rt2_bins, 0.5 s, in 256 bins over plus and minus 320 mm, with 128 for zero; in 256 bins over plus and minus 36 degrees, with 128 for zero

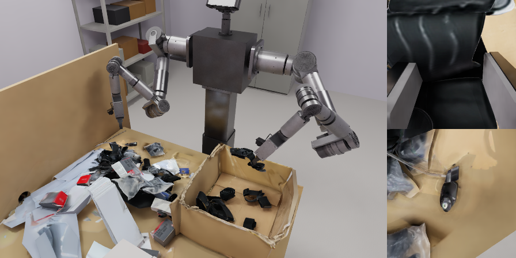R 383 -413 160, 4 -1 -100, -68 -73 -2, 80. L 451 338 256, 2 -47 -88, -97 21 -14, 30. Camera 1281 507 957, -73 -39 -56, -47 88 0

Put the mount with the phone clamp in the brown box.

0 128 128 128 128 128 128 0 130 130 124 127 130 130 255
